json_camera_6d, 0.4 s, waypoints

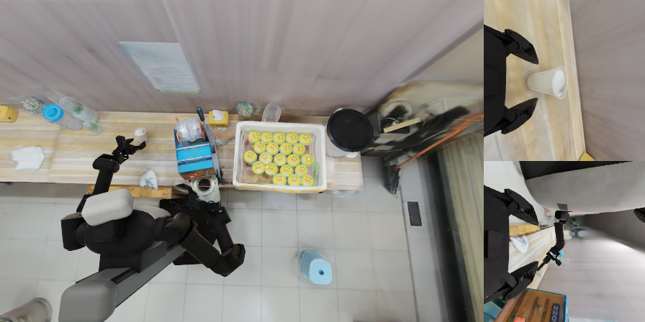R -422 190 1152, -94 -34 8, 35 -92 20, 92. L -782 -163 1475, 16 -57 81, 98 22 -4, 88. Camera 1456, -1 -22 -98
{"right": {"position": [-0.422, 0.190, 1.152], "rotation": [-0.009, -0.219, -0.976, 0.348, -0.915, 0.202], "gripper": 0.092}, "left": {"position": [-0.782, -0.163, 1.475], "rotation": [0.155, -0.793, -0.590, 0.975, 0.219, -0.037], "gripper": 0.088}}

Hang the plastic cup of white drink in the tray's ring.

{"right": {"position": [-0.422, 0.190, 1.153], "rotation": [-0.008, -0.218, -0.976, 0.350, -0.915, 0.202], "gripper": 0.092}, "left": {"position": [-0.772, -0.192, 1.497], "rotation": [0.156, -0.792, -0.590, 0.975, 0.220, -0.038], "gripper": 0.088}}
